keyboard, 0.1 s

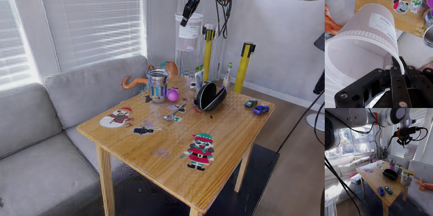R 87 138 884, -34 90 28, -36 15 -92, 5. Camera 433, 0 52 86, 100 -1 0

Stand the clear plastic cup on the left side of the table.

> d1 f1 s13 q1 x5
